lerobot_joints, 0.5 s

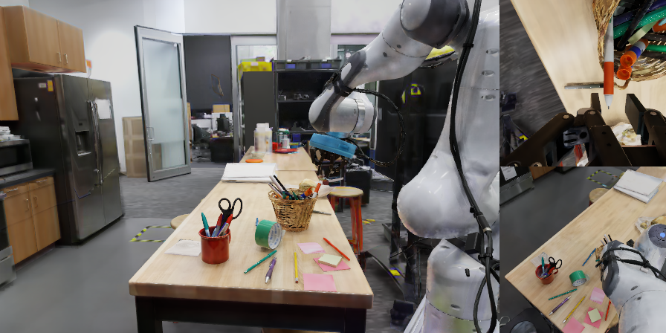R joints -32 -9 -7 -138 6 155 31, 452 -359 198, 35 -24 -91, 91 30 28, 28. Camera -50 657 421, 63 -76 -18, -77 -64 -1
{"j1.pos": -31.7, "j2.pos": -9.1, "j3.pos": -7.1, "j4.pos": -137.8, "j5.pos": 6.3, "j6.pos": 154.9, "j7.pos": 31.0, "grip.pos": 33}

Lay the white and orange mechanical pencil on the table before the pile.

{"j1.pos": -30.8, "j2.pos": -0.8, "j3.pos": -7.2, "j4.pos": -135.1, "j5.pos": 9.2, "j6.pos": 160.6, "j7.pos": 29.6, "grip.pos": 32}
